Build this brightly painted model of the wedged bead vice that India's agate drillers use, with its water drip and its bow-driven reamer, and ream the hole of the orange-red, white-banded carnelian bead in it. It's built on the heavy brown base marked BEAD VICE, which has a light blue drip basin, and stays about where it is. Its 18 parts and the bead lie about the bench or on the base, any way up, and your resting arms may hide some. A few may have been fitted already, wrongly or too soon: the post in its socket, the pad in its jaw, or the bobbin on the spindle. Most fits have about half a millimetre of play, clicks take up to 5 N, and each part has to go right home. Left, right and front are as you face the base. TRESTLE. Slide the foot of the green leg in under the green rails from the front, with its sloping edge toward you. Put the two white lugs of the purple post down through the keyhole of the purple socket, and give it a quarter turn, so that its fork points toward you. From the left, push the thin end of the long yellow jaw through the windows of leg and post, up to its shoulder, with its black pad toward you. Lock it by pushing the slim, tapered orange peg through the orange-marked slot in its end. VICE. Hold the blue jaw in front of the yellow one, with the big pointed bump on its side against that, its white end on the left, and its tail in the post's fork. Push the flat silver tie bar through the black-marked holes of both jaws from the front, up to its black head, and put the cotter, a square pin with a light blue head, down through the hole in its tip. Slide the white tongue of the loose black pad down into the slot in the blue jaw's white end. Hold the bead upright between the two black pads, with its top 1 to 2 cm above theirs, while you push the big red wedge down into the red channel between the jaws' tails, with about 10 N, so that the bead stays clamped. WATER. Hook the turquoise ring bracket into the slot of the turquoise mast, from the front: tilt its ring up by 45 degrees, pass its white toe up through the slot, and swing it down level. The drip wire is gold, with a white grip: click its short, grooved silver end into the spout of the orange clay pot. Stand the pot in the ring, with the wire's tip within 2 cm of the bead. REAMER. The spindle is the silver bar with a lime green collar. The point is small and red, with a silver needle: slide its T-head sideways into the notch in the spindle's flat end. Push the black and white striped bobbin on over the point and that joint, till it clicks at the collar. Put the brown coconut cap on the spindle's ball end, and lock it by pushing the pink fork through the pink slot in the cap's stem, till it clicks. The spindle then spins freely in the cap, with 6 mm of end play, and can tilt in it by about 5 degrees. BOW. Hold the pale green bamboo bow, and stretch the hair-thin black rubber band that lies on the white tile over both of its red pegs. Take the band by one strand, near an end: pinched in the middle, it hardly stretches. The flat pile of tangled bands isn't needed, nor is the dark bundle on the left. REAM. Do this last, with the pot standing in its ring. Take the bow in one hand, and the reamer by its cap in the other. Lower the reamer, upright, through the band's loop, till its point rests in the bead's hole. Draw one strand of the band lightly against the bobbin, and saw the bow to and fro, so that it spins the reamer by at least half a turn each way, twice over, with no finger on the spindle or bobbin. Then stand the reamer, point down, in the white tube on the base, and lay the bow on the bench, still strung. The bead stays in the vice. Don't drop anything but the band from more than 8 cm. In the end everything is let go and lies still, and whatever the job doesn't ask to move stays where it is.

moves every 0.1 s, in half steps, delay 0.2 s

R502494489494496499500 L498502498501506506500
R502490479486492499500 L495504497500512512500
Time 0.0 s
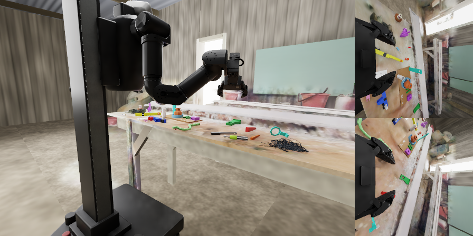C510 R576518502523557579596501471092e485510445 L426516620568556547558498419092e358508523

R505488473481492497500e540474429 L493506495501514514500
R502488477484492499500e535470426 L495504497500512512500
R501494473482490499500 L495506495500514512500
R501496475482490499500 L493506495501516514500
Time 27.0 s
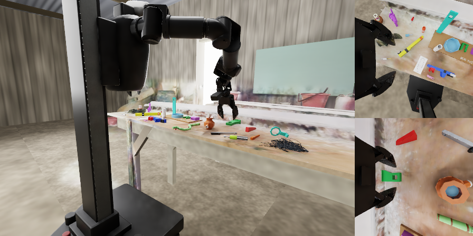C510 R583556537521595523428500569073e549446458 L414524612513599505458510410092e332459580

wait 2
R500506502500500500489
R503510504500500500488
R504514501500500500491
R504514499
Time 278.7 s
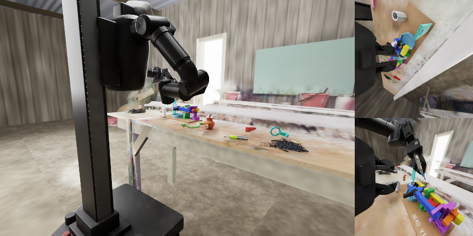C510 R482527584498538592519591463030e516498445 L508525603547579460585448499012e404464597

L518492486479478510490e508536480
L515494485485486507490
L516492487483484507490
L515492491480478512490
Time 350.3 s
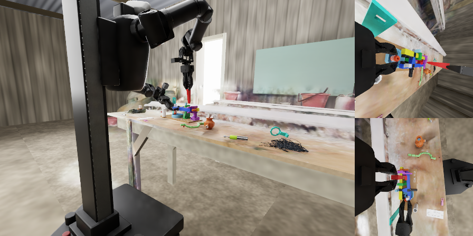C510 R518508573506600506433500574017e532406497 L495547605565550443436496424025e393487586

L492488512516494507490
L493484507522496510490
L493486503522498510490
L491488504522500510490
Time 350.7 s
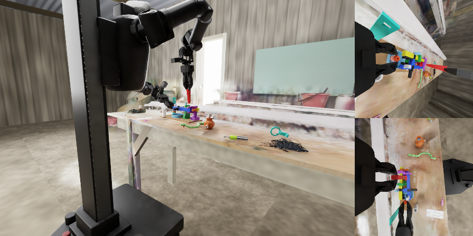C510 R518508573506600506433500574017e532406497 L493545608567554449441497419025e386487587

L493488505525498512490
L493488505525498512490
L494484501522498510490
L496490501513498506490
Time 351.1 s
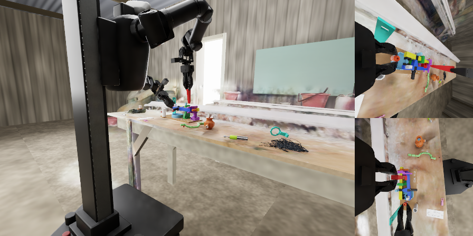C510 R518508573506600506433500574017e532406497 L492543610563567461443506418025e379484588

L499492496
hold
hold
hold
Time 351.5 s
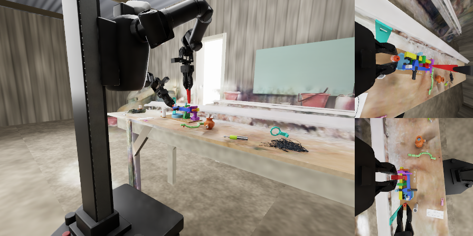C510 R518508573506600506433500574017e532406497 L491542610561572468444511418025e376483589

hold
L502486500497486496490
L504474499497470493490
L502470498499464492490
L501472494497464493490
L504474491496466491490
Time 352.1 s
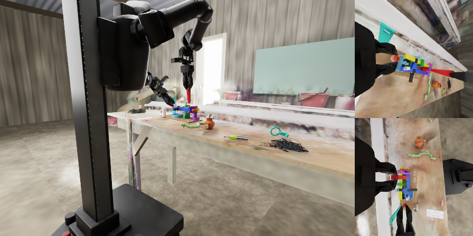C510 R518508573506600506433500574017e532406497 L491539611567570477457511410025e373484587

L507474493498466490490
L510474488496464491490
L512474486496464489490
L512474486496466489490
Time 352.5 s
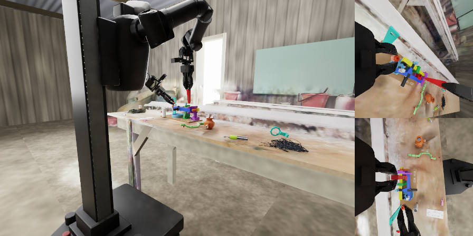C510 R518508573506600506433500574017e532406497 L492535610574567495483511402025e368490581

L512474486496466491490
L515472485496464489490
L517474483494464489490
L517478481494464489490
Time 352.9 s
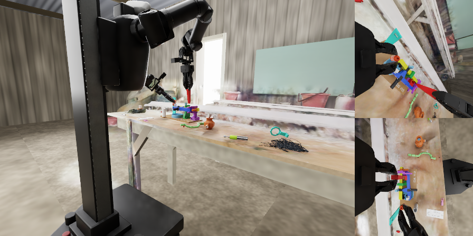C510 R518508573506600506433500574017e532406497 L494531609577562515511510401025e371499570

L517474483496464489490
L518478478494464489490e550530428
L521478480494464489490e550522430
L519482480496466491490
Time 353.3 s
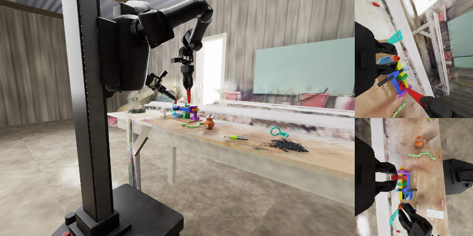C510 R518508573506600506433500574017e532406497 L496527606574558534538507408025e381508554

L520482476496464491490
L516502475495478493490
L514514477495492493490e491502485
L501524494500494498490e475500509
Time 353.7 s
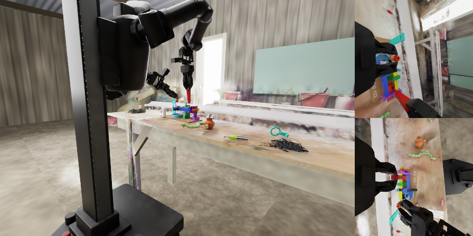C510 R518508573506600506433500574017e532406497 L499524604566554552560502420025e390512540

L498522498500496502490
L501518494498498500490
L503512495500496498490e484500511
L501512496e479498518
